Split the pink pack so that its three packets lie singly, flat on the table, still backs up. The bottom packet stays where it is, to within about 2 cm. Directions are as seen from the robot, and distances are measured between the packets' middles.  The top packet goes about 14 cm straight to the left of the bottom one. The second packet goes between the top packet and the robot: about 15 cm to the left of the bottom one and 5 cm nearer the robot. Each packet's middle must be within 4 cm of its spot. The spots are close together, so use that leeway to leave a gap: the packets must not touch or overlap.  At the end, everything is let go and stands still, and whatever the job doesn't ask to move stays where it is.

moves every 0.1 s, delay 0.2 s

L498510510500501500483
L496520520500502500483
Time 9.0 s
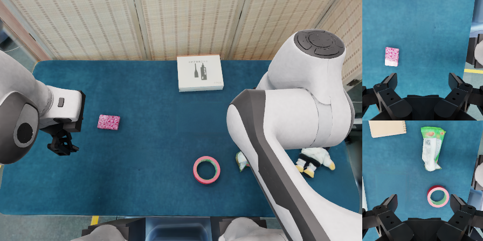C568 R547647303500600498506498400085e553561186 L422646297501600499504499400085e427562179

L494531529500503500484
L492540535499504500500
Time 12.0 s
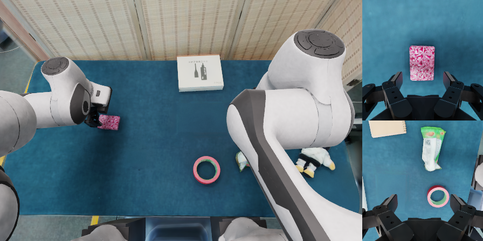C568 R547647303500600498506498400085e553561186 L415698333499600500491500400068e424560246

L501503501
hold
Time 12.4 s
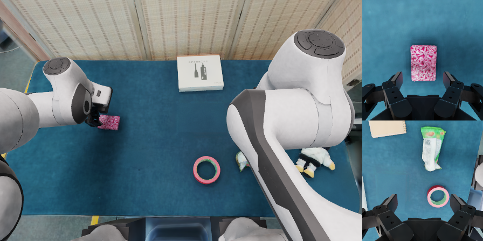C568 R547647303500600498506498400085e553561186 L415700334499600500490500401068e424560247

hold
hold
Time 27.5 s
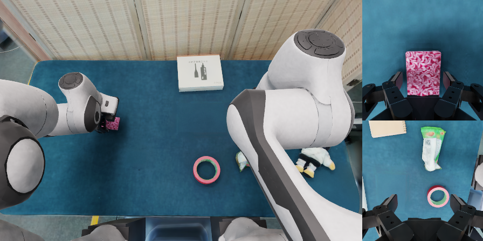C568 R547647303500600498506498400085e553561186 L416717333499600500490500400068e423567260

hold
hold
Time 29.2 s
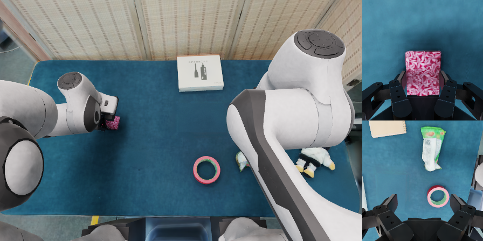C568 R547647303500600498506498400085e553561186 L415715334499600502490502401053e423566258

L465474476
L462481474
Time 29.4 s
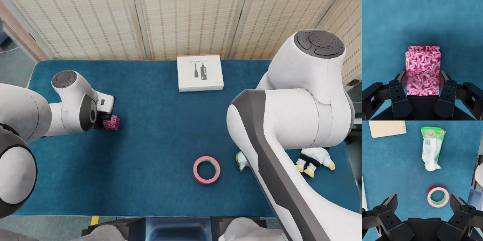C568 R547647303500600498506498400085e553561186 L411710332499600502490502401053e422564254

L461487473
L466491476
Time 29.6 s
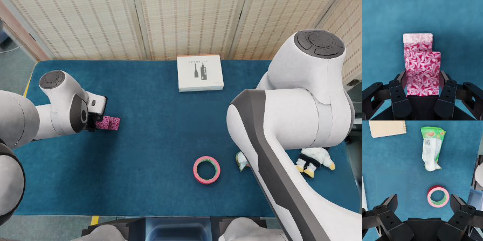C568 R547647303500600498506498400085e553561186 L405707329499600502490502401053e420562251

L464496476
L463499476
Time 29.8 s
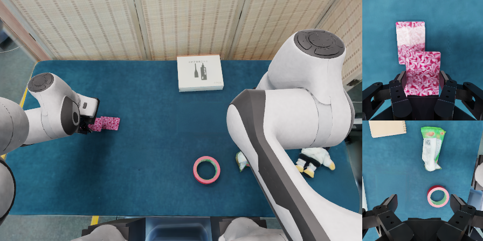C568 R547647303500600498506498400085e553561186 L399706326499600502490502401053e419561248

L467500478
L468505480
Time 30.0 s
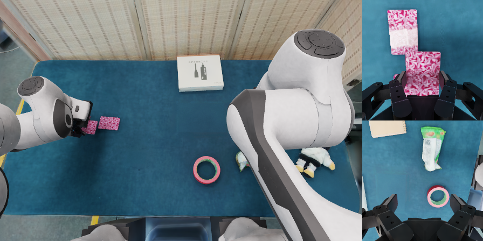C568 R547647303500600498506498400085e553561186 L394706323499600502490502401053e418561247

L471509483
L474511486
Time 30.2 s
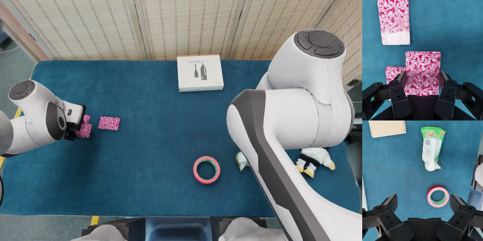C568 R547647303500600498506498400085e553561186 L387707319500600501490501400053e416561247

L478513489
L483517493
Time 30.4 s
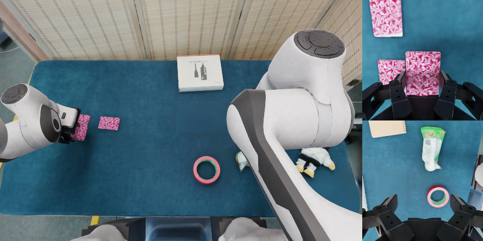C568 R547647303500600498506498400085e553561186 L384708317500600501490501400053e415561247

L488518496
L492519499
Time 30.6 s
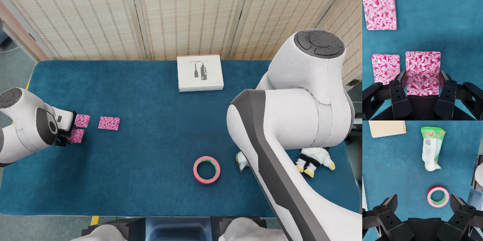C568 R547647303500600498506498400085e553561186 L382709316500600501490501400053e414561247

L494518500
L494516501
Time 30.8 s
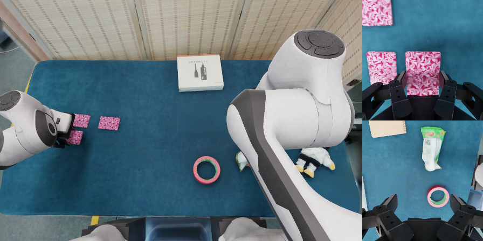C568 R547647303500600498506498400085e553561186 L381711315500600501490501400053e413562248

L494513502
L495513503
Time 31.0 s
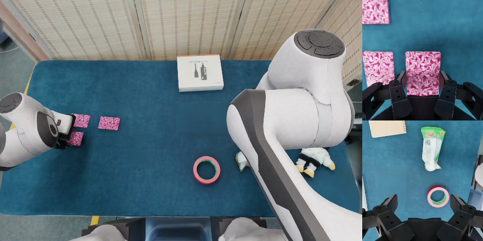C568 R547647303500600498506498400085e553561186 L380713314500600501490501400053e413563250

L495513504
L496511504
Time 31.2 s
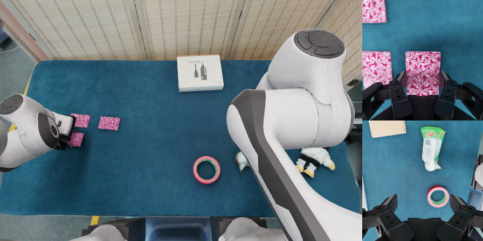C568 R547647303500600498506498400085e553561186 L380714314500600501490501400053e412563251

L497509505
L497507505
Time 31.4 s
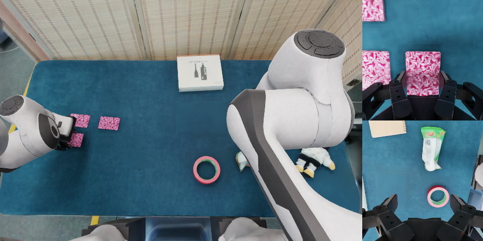C568 R547647303500600498506498400085e553561186 L380715314500600501490501400053e412564252

L497505506
L497504506
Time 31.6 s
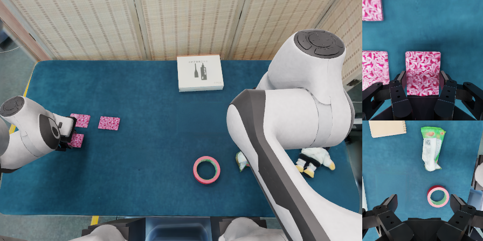C568 R547647303500600498506498400085e553561186 L380716313500600501490501400053e412564252

L497504506
L497504506
L498504504
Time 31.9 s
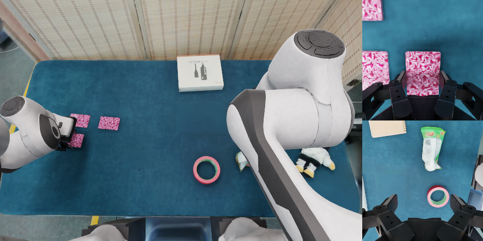C568 R547647303500600498506498400085e553561186 L380716314499600501490501400053e412564253

L499503502
L500502501
